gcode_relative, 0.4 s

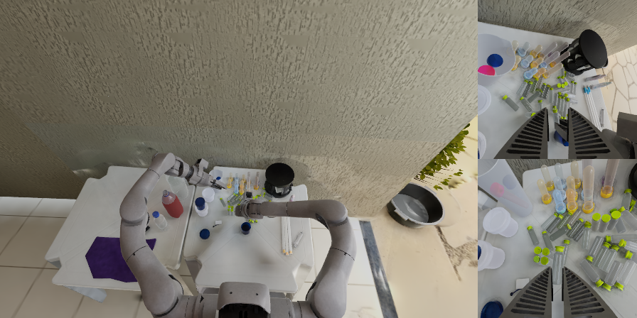R 548 46 105, 40 27 -88, 6 -96 -27, 16. L 617 138 251, 17 -61 -78, -26 -79 56, 32. Camera -72 -3 1317, 64 4 -76, 4 -100 -2

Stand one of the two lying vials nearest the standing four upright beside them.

T1 G91 G1 X-9.3 Y-0.6 Z43.5 A7.2 B-10.5 C9.3 S13.0
T2 G91 G1 X-23.3 Y-17.2 Z-1.2 A-4.9 B3.4 C-4.3 S33.0
